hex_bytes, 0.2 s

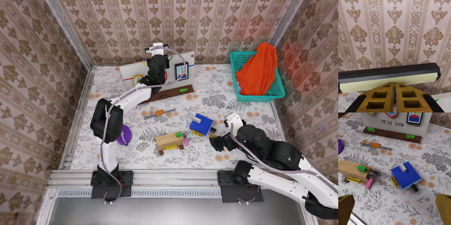R 195 691 305, -43 59 68, 85 1 53, 93. L -73 648 709, -8 8 99, 100 -3 8, 0. Camera 949, -2 87 49, 100 3 0

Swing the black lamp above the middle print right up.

8008008008008008000008287F0859800800800FFF
